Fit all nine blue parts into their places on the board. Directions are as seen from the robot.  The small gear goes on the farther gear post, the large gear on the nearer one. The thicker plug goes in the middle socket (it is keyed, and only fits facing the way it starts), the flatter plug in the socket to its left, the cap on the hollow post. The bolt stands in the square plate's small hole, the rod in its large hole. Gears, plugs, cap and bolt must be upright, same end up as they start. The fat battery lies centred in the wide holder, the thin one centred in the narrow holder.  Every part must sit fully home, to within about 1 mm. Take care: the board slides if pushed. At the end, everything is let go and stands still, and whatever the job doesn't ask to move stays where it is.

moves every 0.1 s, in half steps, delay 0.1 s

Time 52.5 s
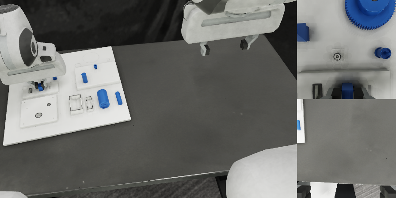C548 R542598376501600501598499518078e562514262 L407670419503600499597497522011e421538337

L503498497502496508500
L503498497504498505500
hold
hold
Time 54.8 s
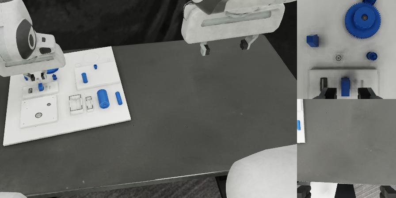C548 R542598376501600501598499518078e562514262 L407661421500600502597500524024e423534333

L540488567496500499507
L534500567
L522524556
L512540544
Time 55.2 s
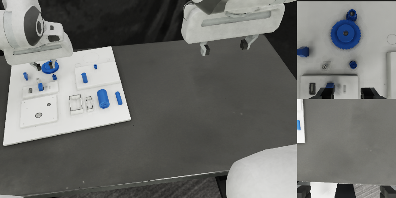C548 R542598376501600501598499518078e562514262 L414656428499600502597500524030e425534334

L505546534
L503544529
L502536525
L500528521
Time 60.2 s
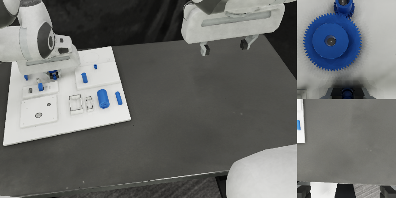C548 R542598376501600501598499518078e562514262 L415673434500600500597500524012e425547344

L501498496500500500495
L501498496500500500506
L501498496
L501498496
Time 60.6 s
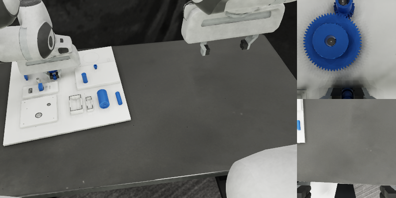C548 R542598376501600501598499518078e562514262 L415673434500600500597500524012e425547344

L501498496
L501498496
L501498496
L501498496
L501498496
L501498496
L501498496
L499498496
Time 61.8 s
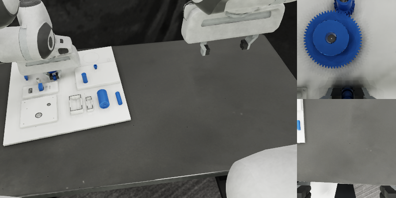C548 R542598376501600501598499518078e562514262 L415673433500600500597500524012e425547343

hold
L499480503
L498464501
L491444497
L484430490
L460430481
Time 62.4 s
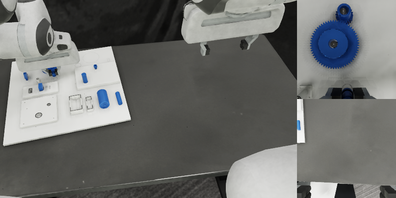C548 R542598376501600501598499518078e562514262 L415668434500600502597500524012e425544342

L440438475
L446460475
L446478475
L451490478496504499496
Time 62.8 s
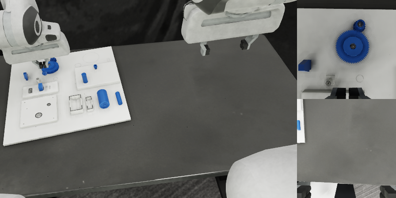C548 R542598376501600501598499518078e562514262 L407658432499600502597500526006e423538337

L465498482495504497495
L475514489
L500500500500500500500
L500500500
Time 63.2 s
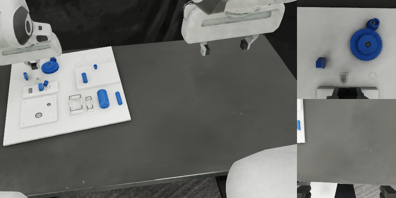C548 R542598376501600501598499518078e562514262 L403658430499600501597500526000e421537336

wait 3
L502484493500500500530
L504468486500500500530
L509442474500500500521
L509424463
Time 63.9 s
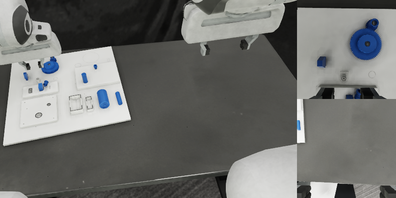C548 R542598376501600501598499518078e562514262 L403657429499600502597500526030e421536335

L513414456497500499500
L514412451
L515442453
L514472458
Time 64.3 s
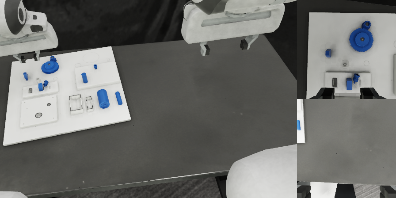C548 R542598376501600501598499518078e562514262 L404645425499600503597501525029e423528328

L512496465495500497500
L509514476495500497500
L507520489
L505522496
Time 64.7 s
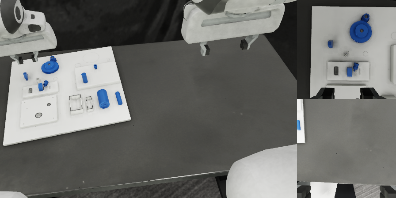C548 R542598376501600501598499518078e562514262 L405643419499600501597501525029e424524323

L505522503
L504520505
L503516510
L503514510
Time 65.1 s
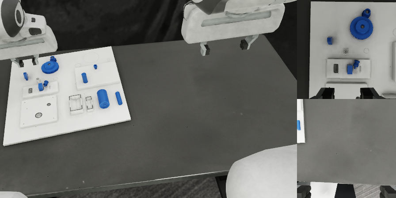C548 R542598376501600501598499518078e562514262 L405644418499600500597501525029e424525323

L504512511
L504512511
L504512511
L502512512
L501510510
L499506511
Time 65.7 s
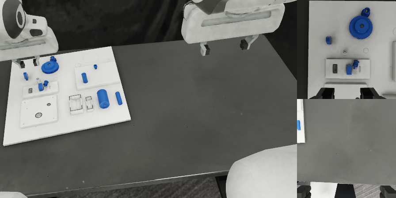C548 R542598376501600501598499518078e562514262 L406646418499600501597501525029e424525324

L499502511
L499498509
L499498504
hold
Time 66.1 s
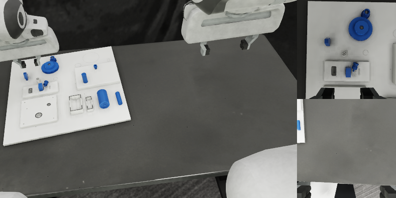C548 R542598376501600501598499518078e562514262 L406646419500600501597500526029e424526325

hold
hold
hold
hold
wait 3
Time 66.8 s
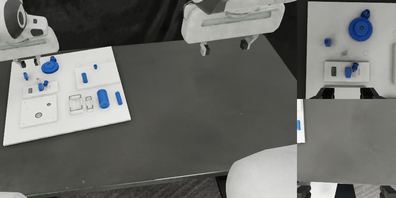C548 R542598376501600501598499518078e562514262 L406646419500600501597500526029e424526325

hold
L501508502500504500495
L504516505500508500495
L507526508500512500500
L509534514500514500500
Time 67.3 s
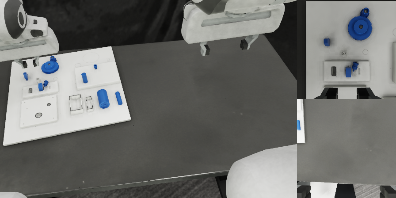C548 R542598376501600501598499518078e562514262 L406647419500600500597500523022e424526326

L508538518500514500500
L509540520503516501500
L509540522504516501500
L509538522504516501500
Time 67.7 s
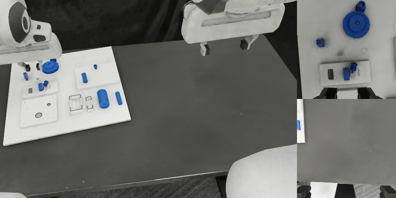C548 R542598376501600501598499518078e562514262 L407652420500600499599500515023e423529329

L509538522504516501500
L509536522503516501500
L507536523503516501500
L507536523503516503500
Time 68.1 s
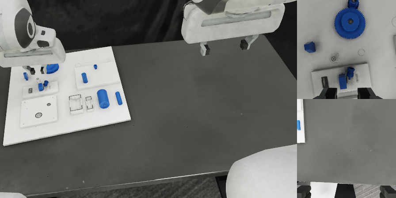C548 R542598376501600501598499518078e562514262 L409657422501600499600499508023e423532332

L504528520505512503500
L502526518505512503500
L501522516505512503500
L500522515503512503500
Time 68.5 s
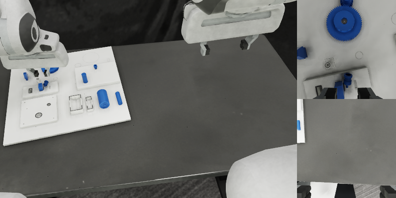C548 R542598376501600501598499518078e562514262 L410661423501600499600499503023e423535334

L500516513503508503500
L500518513503510503500
L500518513503510503500
L497522511506512505500
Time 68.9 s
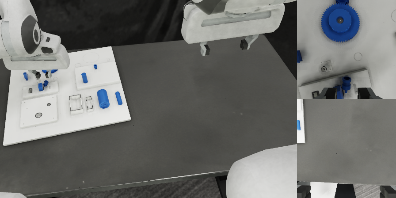C548 R542598376501600501598499518078e562514262 L410663424502600498600498499023e423536336

L497518511506510505500
L497514509505508503500
L497508509503506503500
L497504509503504503500
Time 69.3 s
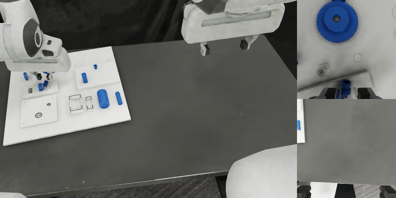C548 R542598376501600501598499518078e562514262 L410665424501600499600499496023e422538337

L497502509503504503500
L496502508
L498502507
L497504505
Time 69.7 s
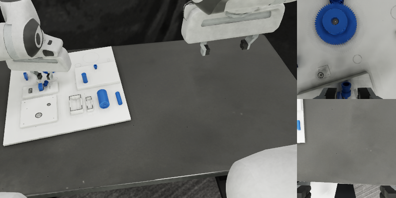C548 R542598376501600501598499518078e562514262 L410665425500600499600500494023e422538337

L497502503
hold
hold
hold
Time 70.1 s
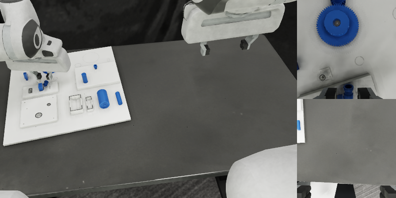C548 R542598376501600501598499518078e562514262 L410666425500600500600500494023e421539337

hold
hold
hold
hold
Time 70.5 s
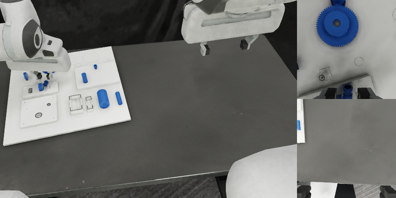C548 R542598376501600501598499518078e562514262 L410666425500600500600500494023e421539337

L501502497
L503504497
L503512497
L501518497
L502518499
L502520499
L503520501
L501518502
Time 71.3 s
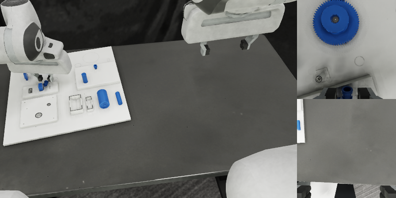C548 R542598376501600501598499518078e562514262 L410668425500600500600500494023e421540338

L501516502
L501514502
L501510502
L499506504
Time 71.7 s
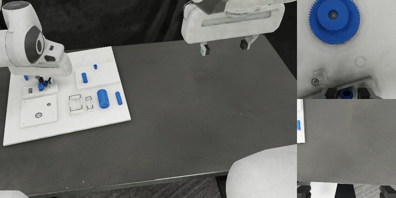C548 R542598376501600501598499518078e562514262 L410670425500600500600500494023e420541339

L499502504
hold
L501502502501500502495
L500502500500500500495
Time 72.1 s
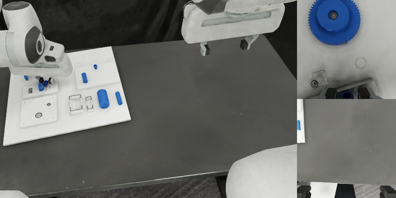C548 R542598376501600501598499518078e562514262 L410671425500600500600500494022e420541339

L500502500500500500491
L500502500500500500493
L500500500500500500495
L500500500500500500494
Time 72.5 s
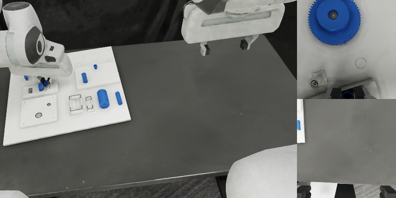C548 R542598376501600501598499518078e562514262 L410671425500600500600500494013e420542339

L500500500500500500495
L500500500500500500495
L500500500500500500506
hold
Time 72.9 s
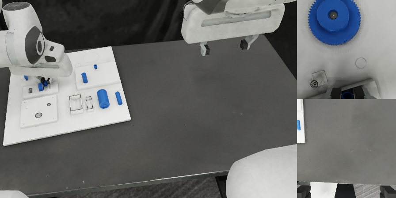C548 R542598376501600501598499518078e562514262 L410671425500600500600500494013e420542339

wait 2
L500482500
L501464502
L503436501
L503410497
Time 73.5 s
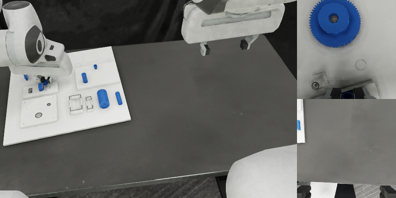C548 R542598376501600501598499518078e562514262 L410670426500600501600500494013e421541339

L511414507
L519426515497498499500
L532458536497496499500
L544486553497494499500
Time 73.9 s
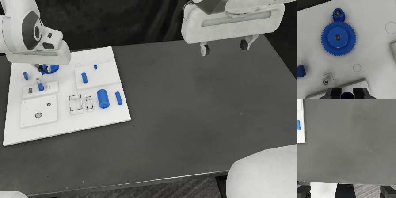C548 R542598376501600501598499518078e562514262 L411660430499600502600501494013e422538337

L538502547495494497500
L537514557495494497500
L534522569495494497500
L525518557497494497500
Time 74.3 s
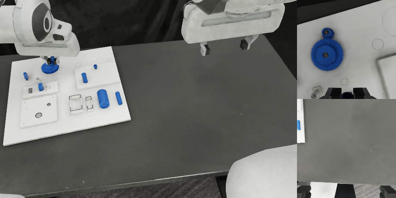C548 R542598376501600501598499518078e562514262 L417659437499600502600501496013e424541339

L526518563497494497500
L528516560497494499500
L526512557496494499500
L520520544
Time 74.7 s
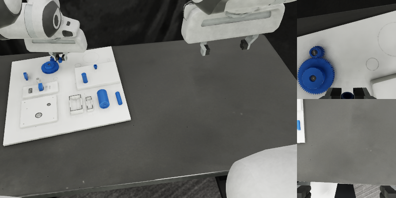C548 R542598376501600501598499518078e562514262 L422662447499600502600501498013e426549345

L512526532
L505530522
L503528516
L501518510
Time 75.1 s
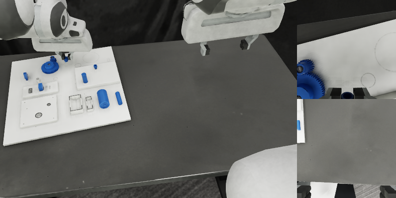C548 R542598376501600501598499518078e562514262 L424666451499600502600501499013e428554348

L500512506
L499508504
L499508503
L499510503
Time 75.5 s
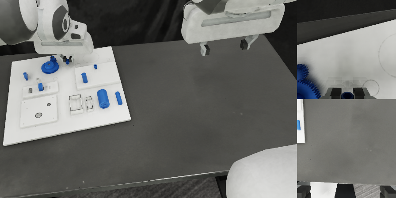C548 R542598376501600501598499518078e562514262 L424670452499600501600501499013e428558349

L499512503
L499508503
hold
hold
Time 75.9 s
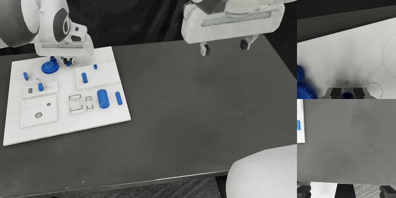C548 R542598376501600501598499518078e562514262 L424672452499600501600501499013e427559350

L499494503
L500494500
L501496497
L501498497
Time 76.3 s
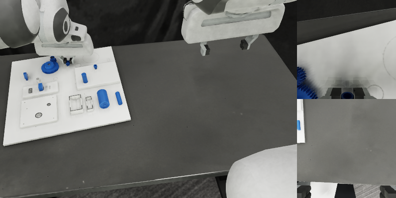C548 R542598376501600501598499518078e562514262 L424672452499600501600501499013e427560350

L501498497
hold
hold
hold
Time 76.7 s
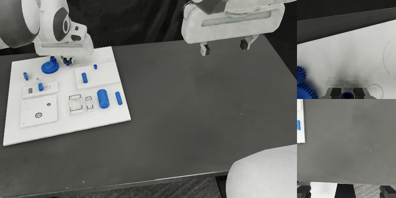C548 R542598376501600501598499518078e562514262 L424672452499600500600501500013e427560350

L502500499
L502502499
L500504500
L500506500
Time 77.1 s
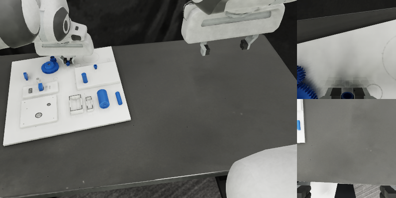C548 R542598376501600501598499518078e562514262 L424672452499600500600501500013e428560350

L500508500
L500512500
L500510500
L500508500
L501506502
L499506503
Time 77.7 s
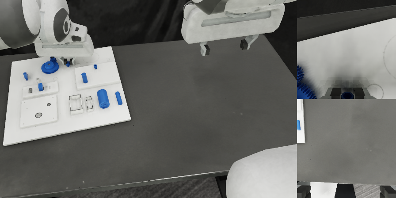C548 R542598376501600501598499518078e562514262 L424673452499600500600501500013e428560350

L499504503
L499504503
L499504503
L501502504
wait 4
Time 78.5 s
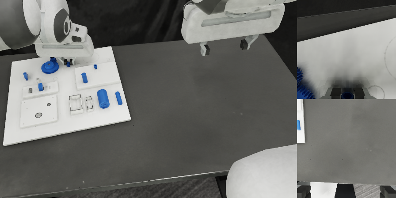C548 R542598376501600501598499518078e562514262 L424673452499600500600501500013e428561350

hold
hold
L499500498501500497514
L499500498499500498512
L499500498500502500507
